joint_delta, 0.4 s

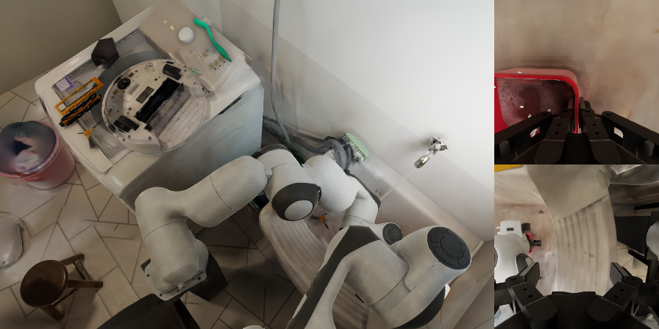R joints 1 -40 0 -154 0 113 45, 327 -205 494, -2 -1 -100, -100 -3 2, 85. L joints -14 63 -23 -92 47 143 -25, 526 -148 63, 4 10 -99, -100 -8 -4, 4. Camera 28 -81 1300, 30 35 -89, 76 -65 0

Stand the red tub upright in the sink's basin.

L489497513503508503494496
